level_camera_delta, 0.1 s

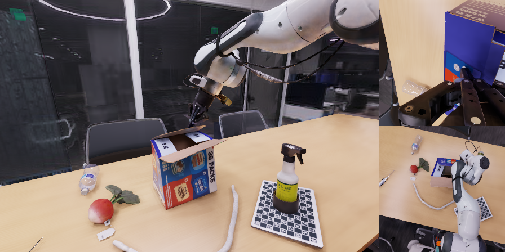R 3 237 770, -43 90 8, 51 32 -80, 0. Camera 512, 0 30 95, 100 2 0

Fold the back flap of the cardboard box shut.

R512510475507506492500
